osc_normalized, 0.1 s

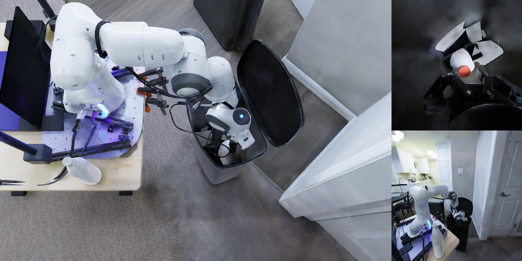R 506 -82 -351, -1 -3 -100, 15 99 -3, 65. Camera 336 -501 1206, 0 30 -96, 100 -1 0

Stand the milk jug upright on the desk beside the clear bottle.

[-0.001, 0.000, -0.016, 0.000, 0.000, 0.000, -0.49]
